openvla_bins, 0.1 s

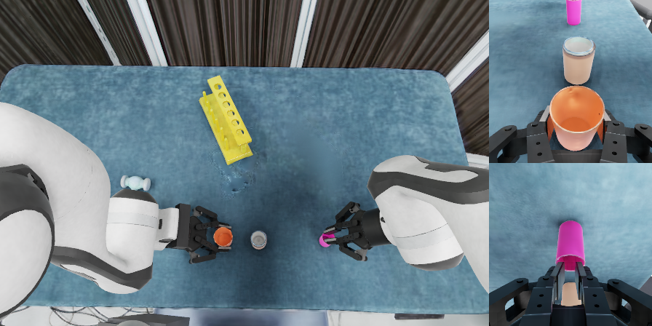R 207 171 766, -57 32 76, 0 92 -39, 14. L -51 186 812, 83 22 51, 0 92 -40, 41. Camera 849, -2 -39 -92

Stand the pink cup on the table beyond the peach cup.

128 128 128 128 128 128 22 127 129 127 128 128 129 197
